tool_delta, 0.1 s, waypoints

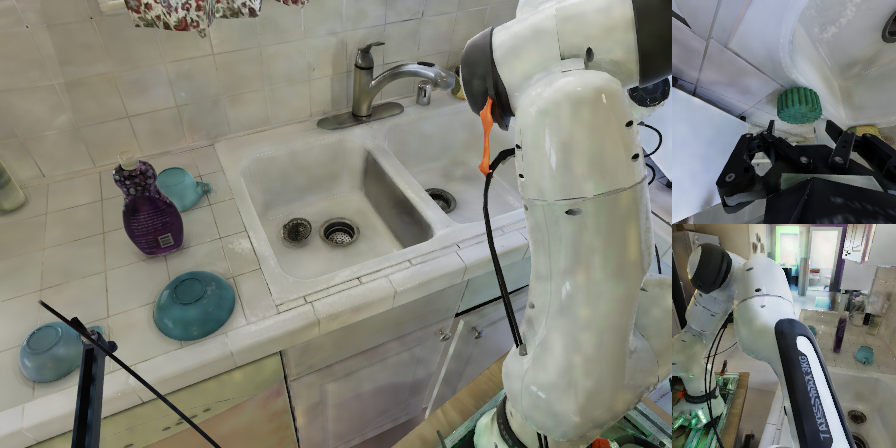R 597 589 884, 25 71 65, -94 0 35, 88. Camera 659, 0 71 70, 100 0 0

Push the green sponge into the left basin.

R471503536499500500500
